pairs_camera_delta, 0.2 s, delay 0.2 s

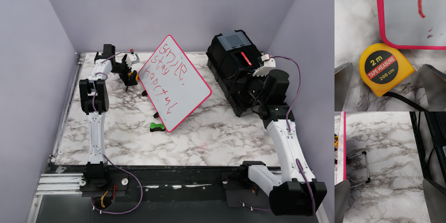R 277 -123 844, -32 -65 69, 92 -4 39, 92. L -193 -197 1187, 69 4 72, 43 78 -45, 92. Camera 946, 0 -51 -86

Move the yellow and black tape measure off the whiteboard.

R: position x=+0 y=+0 z=+0 | L: position x=+2 y=-1 z=+0 rotation rx=-0.1 ry=+0.0 rz=-0.3
